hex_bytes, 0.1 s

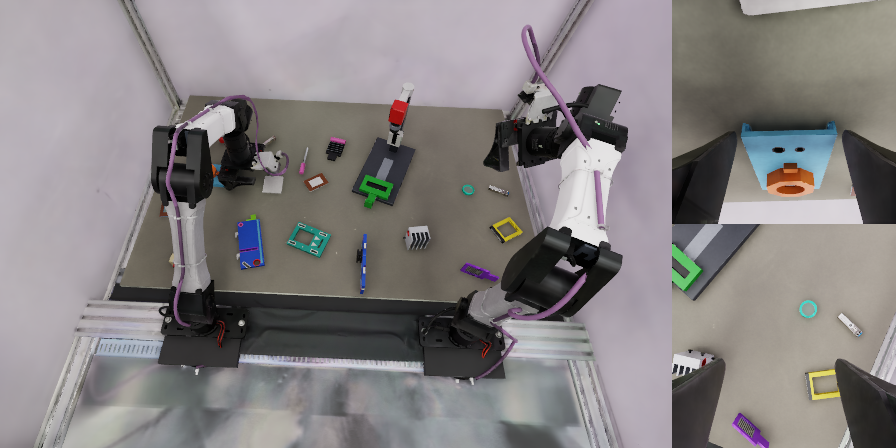R 395 611 523, -26 68 68, 95 4 31, 88. L -290 851 641, -1 100 -1, -11 -1 -99, 88. Camera 869, 1 87 49, 100 -2 0

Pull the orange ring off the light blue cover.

8008008008008008000008007FE7F8800800800000
